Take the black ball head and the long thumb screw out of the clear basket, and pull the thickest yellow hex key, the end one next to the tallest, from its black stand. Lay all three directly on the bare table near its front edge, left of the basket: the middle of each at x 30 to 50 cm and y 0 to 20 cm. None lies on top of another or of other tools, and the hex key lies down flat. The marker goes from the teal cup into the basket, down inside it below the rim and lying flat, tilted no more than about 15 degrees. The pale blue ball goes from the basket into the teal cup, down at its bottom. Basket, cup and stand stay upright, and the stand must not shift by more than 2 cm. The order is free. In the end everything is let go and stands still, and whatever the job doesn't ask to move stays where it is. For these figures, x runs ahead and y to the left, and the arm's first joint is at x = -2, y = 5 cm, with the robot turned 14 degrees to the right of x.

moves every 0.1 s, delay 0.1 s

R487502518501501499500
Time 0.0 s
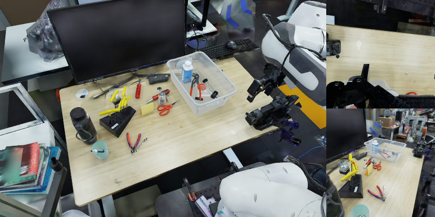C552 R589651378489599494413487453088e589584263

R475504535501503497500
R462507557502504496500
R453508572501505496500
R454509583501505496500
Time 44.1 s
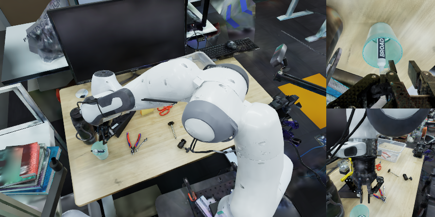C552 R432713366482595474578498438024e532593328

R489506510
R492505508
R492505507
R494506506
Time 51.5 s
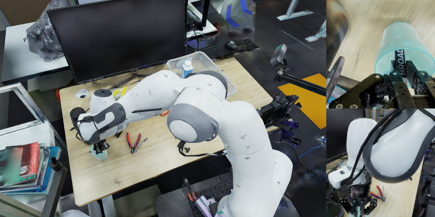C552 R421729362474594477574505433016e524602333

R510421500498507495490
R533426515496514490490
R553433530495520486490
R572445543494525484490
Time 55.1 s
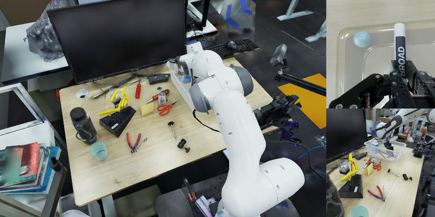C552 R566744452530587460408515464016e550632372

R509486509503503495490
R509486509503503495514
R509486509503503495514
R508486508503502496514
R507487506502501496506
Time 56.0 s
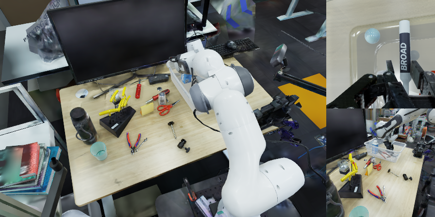C552 R569741456533587462408521467030e550632372

R499497496
R498497497
R498497498
R498498498
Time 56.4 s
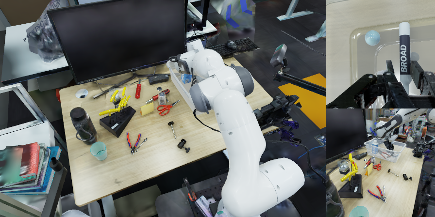C552 R569740455533586462408521467030e550632372

R498499498
R499500498
R500501498
R501501498
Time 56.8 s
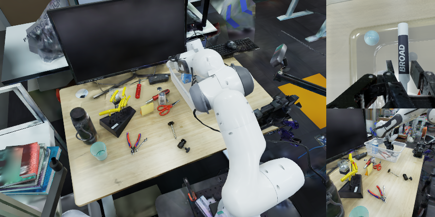C552 R568740455533586462408520467030e550631372

R501501498
R501501498
hold
hold
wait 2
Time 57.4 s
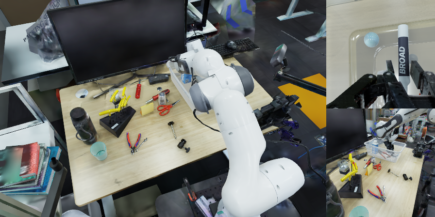C552 R568740454533586461408520467030e550631372

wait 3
R499501501
R496492505
R493483510
R491474513
R490467514501500501500
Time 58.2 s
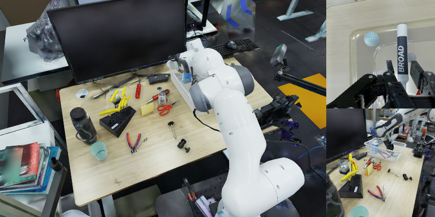C552 R567738455533587462408520467030e550630372

R498469507505497504500
R507473499509495506500
R520484487514492508510
R523492478513491508510
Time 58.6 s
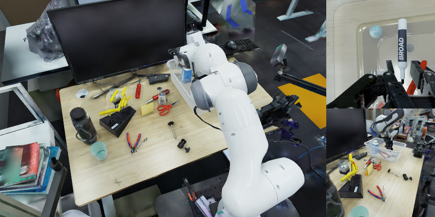C552 R567730460531590470408520466030e551624369

R531497465517489510510
R526498466513491508500
R526499467513491507500
R526499470513491506500
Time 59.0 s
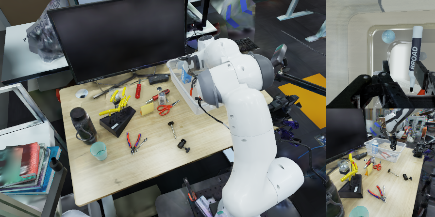C552 R574730454525596487410519461040e553607360

R519498480510493504500
R513497487506496502500
R508495496503498501500
R506495504
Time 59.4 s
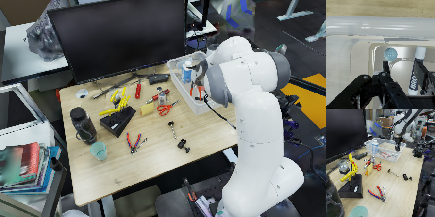C552 R578731446521598497411518457040e557598353

R506495507
R506496507
R506497506
R505497505
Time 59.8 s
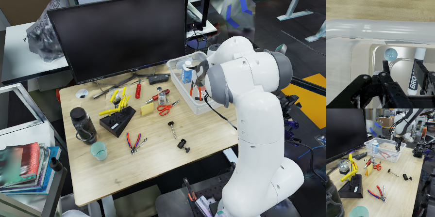C552 R579730447521598499412518457040e557597352

R503498504
R500499504
R499499503
R499500502
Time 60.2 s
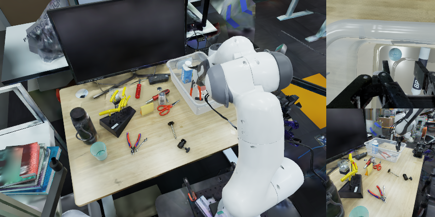C552 R580730448522598499412519456040e557597352

hold
hold
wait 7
R501511500499501500500
R503520501498500499500
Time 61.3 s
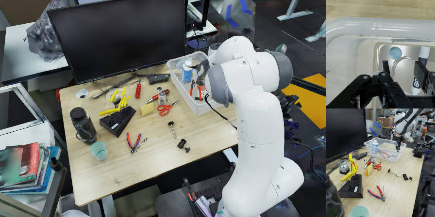C552 R580729448522598499412519456040e557598352

R505526501
R506529503499500498500
R505526504
R504521506
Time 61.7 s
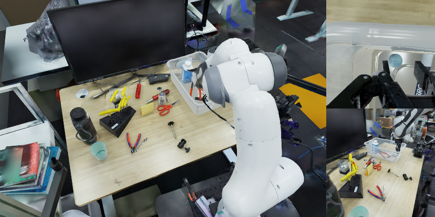C552 R581737446524597496413520456040e555601355

R503518506
R503515506
R503515505
R503515505
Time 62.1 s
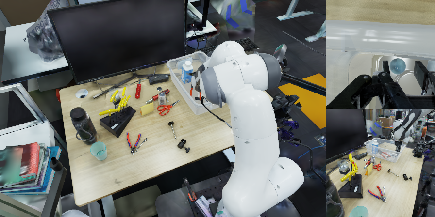C552 R582741446525597496413521456040e554604358

R501512505
R499509505502500502500
R498505506502500502500
R497503506502500502500
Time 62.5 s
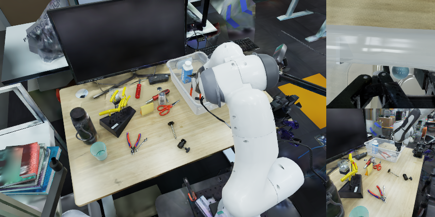C552 R584743446525597496413521456040e554605359

R498503505502500502500
R498503504502500502500
R499503503502500502460
R499502502501499502460
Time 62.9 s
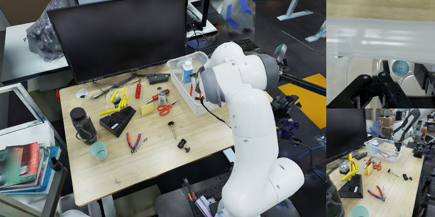C552 R583744447524597496412520457039e555606359

R500501501501499501461
R499501500500500500477
R499501499500500500477
R499500498500500500477
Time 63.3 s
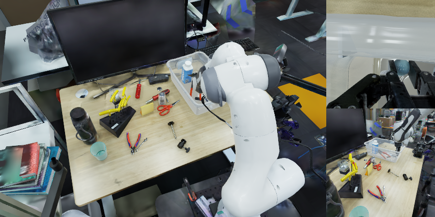C552 R583744448523597498412520456023e556606360

hold
hold
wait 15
R498488499499499501490
R496475499499499502490
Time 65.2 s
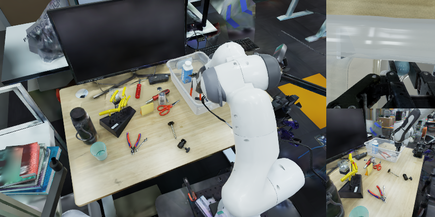C552 R583744448523597498412520456023e556605359

R488450497499495506490
R481427495499492510490
R468415485499490513490
R457411474500490514490
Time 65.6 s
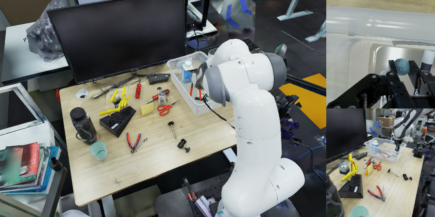C552 R579734448519598499414516452023e557600354

R447422461500491513490
R440435452500493511490
R436449446500494508490
R434459444500495506490
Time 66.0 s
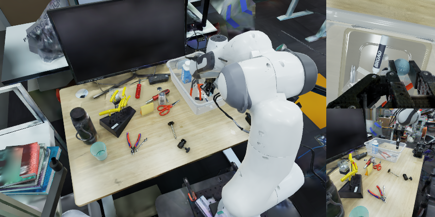C552 R562713439507600500417506444023e562586338

R435467443500498504490
R437471444500499502490
R439474445
R441476446501500499490
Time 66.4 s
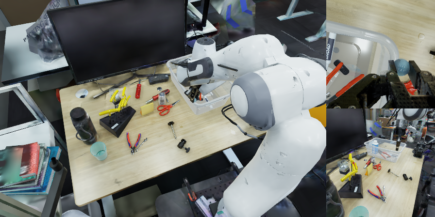C552 R538706421500600500420500440023e564579323

R442478447
R442480448501500498490
R442483450
R442484452
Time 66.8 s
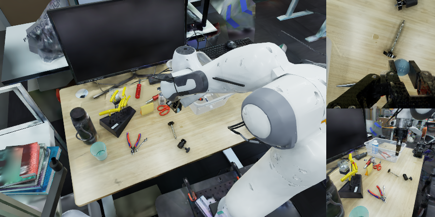C552 R515703402498600499421498439023e565577314

R440486454502501498490
R438487456502501498490
R436489458502502498490
R433491460502502498490
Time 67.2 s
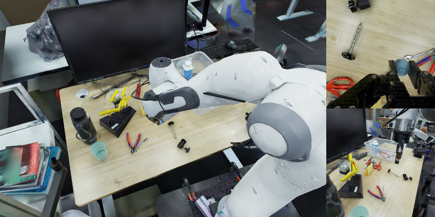C552 R495703384499600499421498439023e564576309

R428493465502502498490
R423496470502502499490
R417502477
R414508482
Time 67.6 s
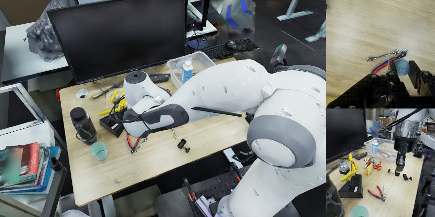C552 R474702367498600499421498439023e559577308

R409515490502501498490
R406520497502501498490
R405527509502502498490
R405532519502502498490
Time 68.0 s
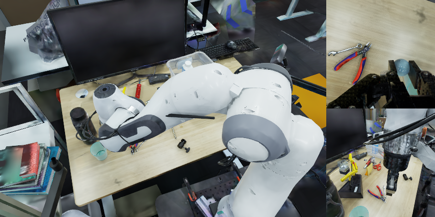C552 R450706356498600499421498438023e546582313

R418533530502502498490
R432532536502502497490
R456520535502502497490
R474508531503502497490
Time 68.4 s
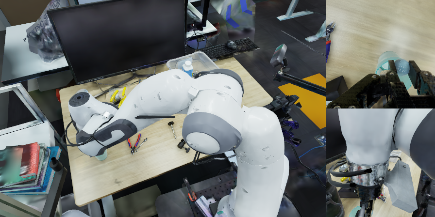C552 R429717357498600498421497438023e529593322

R487497525503502497490
R494490521504502498490
R496489519504502498490
R498490519504502498490
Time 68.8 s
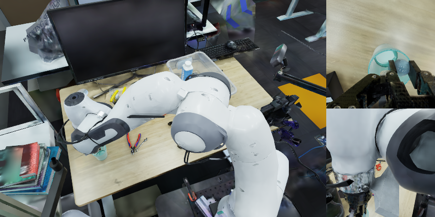C552 R424720360498600498421497439023e524597325

R498492516503502498490
R498496511
R498500506
R499503502
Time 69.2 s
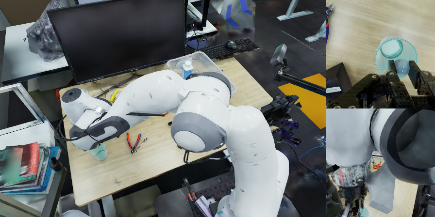C552 R424717364500600501420500440023e524597325

R499505500
R499504499
R499502499
hold
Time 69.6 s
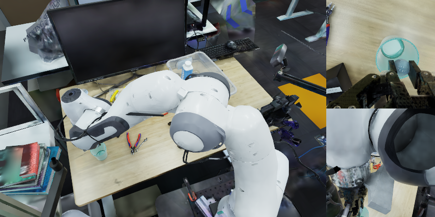C552 R424718364501600501420501440023e524598326

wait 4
R499513500
R499526501
R499536502
R499542502
